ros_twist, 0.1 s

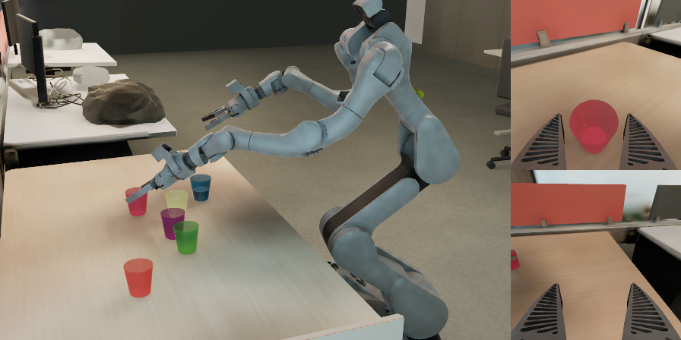R 531 -450 192, 88 6 -47, 7 -100 0, 119. L 788 -3 74, 76 -31 -57, -38 -93 1, 108. Base. Camera 611 1962 865, -11 -93 -34, -99 12 0

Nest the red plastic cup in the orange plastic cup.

right_twist: {linear: {x: 0.000, y: 0.000, z: 0.000}, angular: {x: 0.00, y: 0.00, z: 0.00}}
right_gripper: {position: 0.119}
left_twist: {linear: {x: 0.001, y: -0.011, z: 0.002}, angular: {x: 0.00, y: 0.00, z: 0.00}}
left_gripper: {position: 0.110}
cmd_vel: {linear: {x: 0.000, y: 0.000}, angular: {z: 0.00}}
